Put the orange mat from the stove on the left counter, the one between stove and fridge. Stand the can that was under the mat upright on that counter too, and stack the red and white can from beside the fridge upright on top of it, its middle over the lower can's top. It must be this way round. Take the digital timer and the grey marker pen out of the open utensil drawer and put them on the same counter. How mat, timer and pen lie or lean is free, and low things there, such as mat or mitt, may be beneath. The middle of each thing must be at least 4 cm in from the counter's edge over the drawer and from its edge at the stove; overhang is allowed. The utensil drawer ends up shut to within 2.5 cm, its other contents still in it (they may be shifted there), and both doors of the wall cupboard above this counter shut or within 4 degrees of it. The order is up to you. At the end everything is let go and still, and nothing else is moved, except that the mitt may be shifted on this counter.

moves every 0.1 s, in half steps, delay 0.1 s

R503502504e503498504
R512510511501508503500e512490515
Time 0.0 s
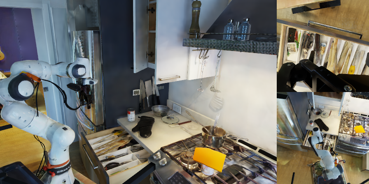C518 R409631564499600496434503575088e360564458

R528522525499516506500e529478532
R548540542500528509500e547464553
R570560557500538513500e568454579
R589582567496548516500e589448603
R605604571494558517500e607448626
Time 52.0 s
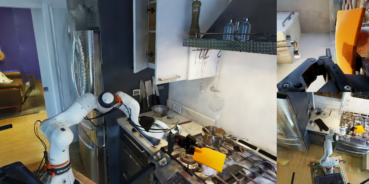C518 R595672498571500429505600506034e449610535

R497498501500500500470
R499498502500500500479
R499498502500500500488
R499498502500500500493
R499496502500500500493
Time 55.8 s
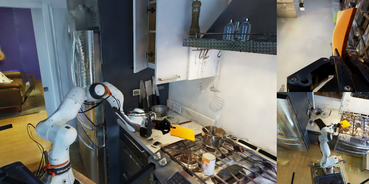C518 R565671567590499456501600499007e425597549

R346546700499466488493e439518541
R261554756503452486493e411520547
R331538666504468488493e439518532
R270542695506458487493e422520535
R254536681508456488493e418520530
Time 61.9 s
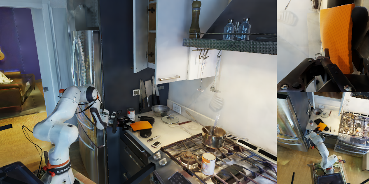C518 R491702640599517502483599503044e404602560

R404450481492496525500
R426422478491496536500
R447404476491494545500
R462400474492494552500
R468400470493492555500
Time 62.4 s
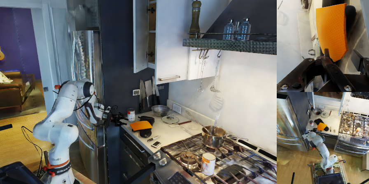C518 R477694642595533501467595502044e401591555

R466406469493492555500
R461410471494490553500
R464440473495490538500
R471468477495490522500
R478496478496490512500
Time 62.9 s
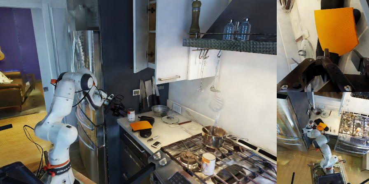C518 R474677640581558500442581502044e404575541

R481512479496490509500
R484512483496492507500
R488506485497492505500
R491498487498494504500
R494492490
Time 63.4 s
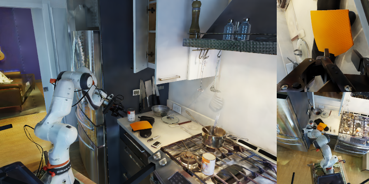C518 R472678639579561502439579500044e404573539

R496490494
R499494497
hold
hold
R501504503
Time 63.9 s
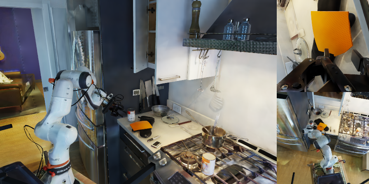C518 R471676637579562503438579498044e403571537

R503504504
R503504504
R503504504
R503504504
R503504504
R503504504
R512506499499504502500e504504504
R538514483501510507500e517506502
R579522459503522517500e535508497
R625530433507532526500e556510490
R669534408512544533500e575514484
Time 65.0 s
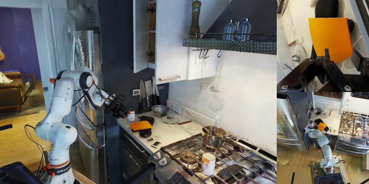C518 R477679632575566497434575504044e406572536

R702534384521552538500e591518474
R726532363529560539500e601520464
R742524340539564538500e608522449
R671516391529546526500e578520465
R677508374535548520500e578522456
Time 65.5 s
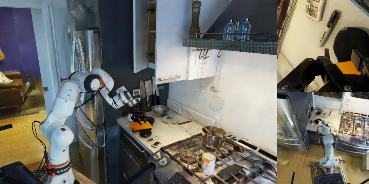C518 R517684604553584486426553541044e422573528

R687500346543556517500e578522443
R724486290554566514500e587524421
R678486332539548506500e567520438
R684478299540550500500e566522428
R674472279543556495500e559522422
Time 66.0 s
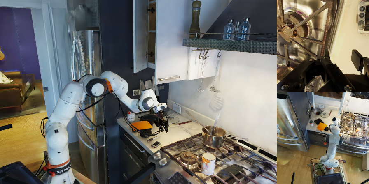C518 R554681567541591494445530578044e436575514

R625480341531542496500e543520446
R631472297532544489500e543520432
R624466276532548485500e539520428
R620460245532552480500e536522420
R584474312521536486500e527518442
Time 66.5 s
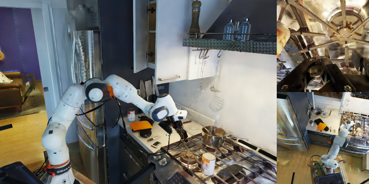C518 R581673524546589501477511597044e443577500

R564478333517530488500e523518449
R549484377514524489500e519518462
R538488412512518490500e516516472
R527496451507510495500e514514485
R517504488
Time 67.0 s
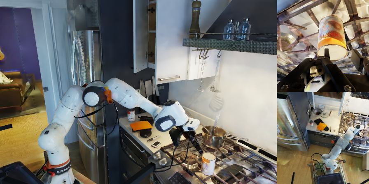C518 R591667489555584499499501600044e446578489

R512508513
R511510519
R509510518
R508510515
R506506510
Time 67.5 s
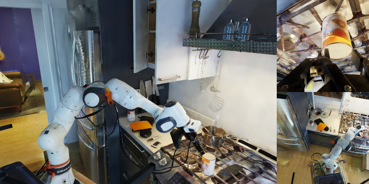C518 R592668488555583500501500600044e447579489

R503502504
hold
hold
R496498498
R496500498
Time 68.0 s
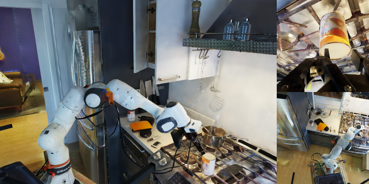C518 R593668489555583500500500600044e447580489

R495500497
R495500497
R495500497
R496500498
R496500498
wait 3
R502506501500500500540
R508512502500500500540
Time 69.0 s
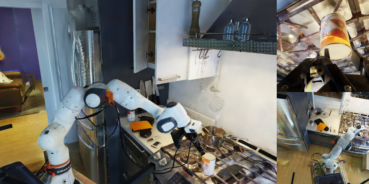C518 R593669489555584500500500600045e448580489

R513520500500500500540
R518526500500500500532
R525530499500500500524
R528532498500500500515
R536540500500500500507
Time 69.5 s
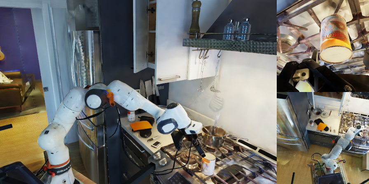C518 R594671489554584500500500600084e449582489

R542550501
R538540501
R538542501
R538538501
R535536502
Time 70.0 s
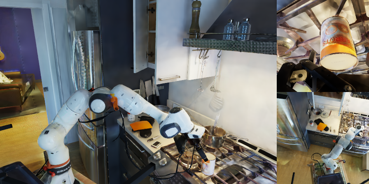C518 R598678488553585500500500600088e453587489

R533534501
R530530502
R528526503
R526524502
R526522502
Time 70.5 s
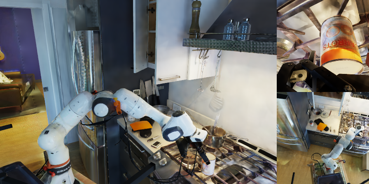C518 R601683488553585500500500600088e457592489

R525522504
R521518504
R516514504
R514510503
R512508504
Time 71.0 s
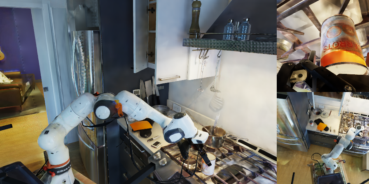C518 R603685488554584500500500600088e458595489

R510508503
R507508504
R505506503
R504502502
hold
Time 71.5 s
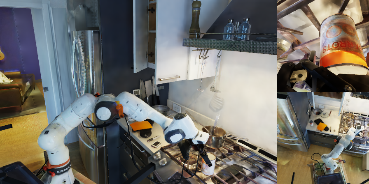C518 R604686489554584500500500600088e459597489

hold
hold
hold
hold
R498500499498500499460
R498500499498500499460
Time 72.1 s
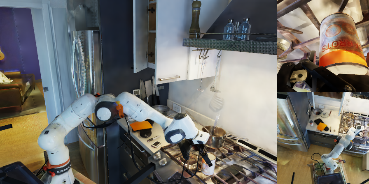C518 R605686489554584500500500600086e459597489

R498500499498500499460
R499500497498500499460
R497500496498500499460
R497500496498500499460
R497500496498500499460
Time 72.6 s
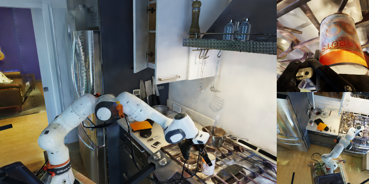C518 R605686489554584500500500600074e459597489

hold
hold
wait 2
R497452496
R496406498
R496406498
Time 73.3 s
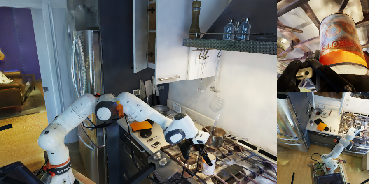C518 R605685489555584500499501600074e459597489

R495416502
R493438505
R493462505
R493474505
R493476505
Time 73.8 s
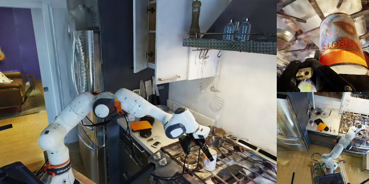C518 R605677488555583499499501600074e457593489

R495474506
R496476504
R498484504
R499494502
R499504502
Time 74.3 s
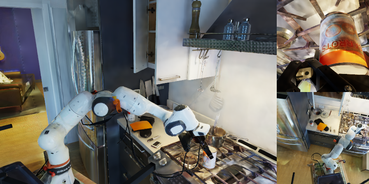C518 R605673488554584499499501600074e456592489

R499508502
R501506503
hold
R504498502
R505498503
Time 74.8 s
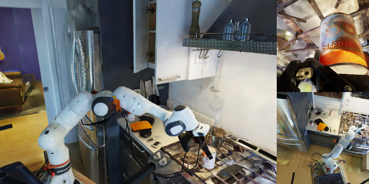C518 R604674489554584499500501600074e456591490

R504498502
R504498502
R504498500
R504498500
R504498500
R504500531501496498490e501504507
R499508614501486498490e502506532
R487516731500474500490e501510570
R486518706500476500490e501510565
R462526788498468499490e495514594
R426534850498458499490e485518614
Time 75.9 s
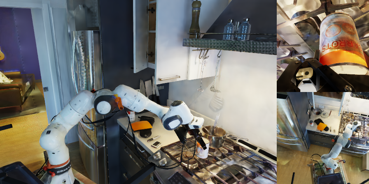C518 R602674518554584507488499599074e455592498

R439532767496468498490e490516587
R402536815496462498490e479520604
R434528693496476498490e487516565
R399530736496468498490e476518580
R369532761497464496490e467520588
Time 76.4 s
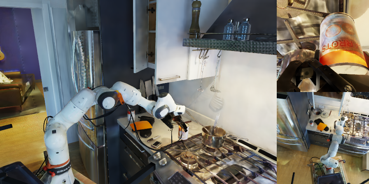C518 R585678577550584520465498594074e451593516

R397526699496472496490e474518570
R389526690497474496490e470518568
R421522626497482496490e479516546
R463518564497490496490e492514525
R493514519497496496490
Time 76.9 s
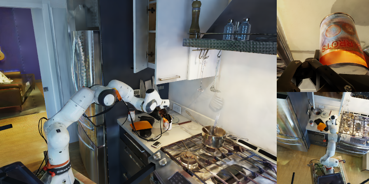C518 R562681617546584529449498586074e445594529

R513512493
R518512487
R516512490
R513512493
R511510496
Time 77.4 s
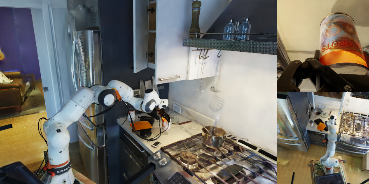C518 R561682618546584529448499585074e445595529

R507506499
R506502501
R505498503
R505496503
R504496502
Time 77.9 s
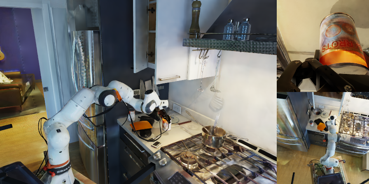C518 R562683617546584529448500585074e445595529

hold
hold
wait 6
R500522500
R500540500
R500552500
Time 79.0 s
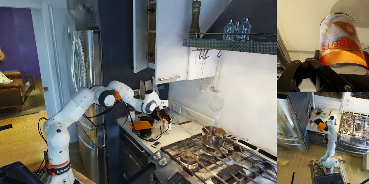C518 R562684617547584529448500585074e445596530

R502542501
R504534502
R505526503
R504522504
R504520504
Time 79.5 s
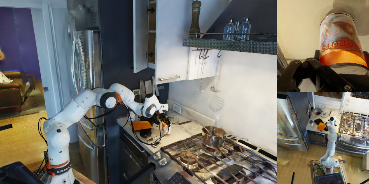C518 R562692617546584528448500585074e447600531

R504518504
R504518502
R504518502
R504516502
R504510502
